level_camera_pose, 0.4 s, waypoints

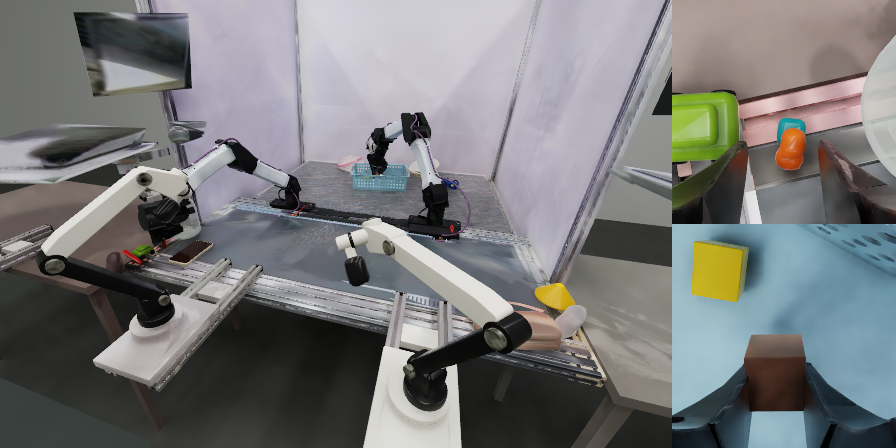R 215 512 1551, -16 88 46, 94 0 33, 28. L -594 508 872, -75 51 42, 50 2 87, 40. Camera 550, 0 46 89, 100 0 0
R554628638484588546594500533028 L352627468425551542550502587040

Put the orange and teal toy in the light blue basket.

R554632639484587546594500533000 L351632470428554544551499586040
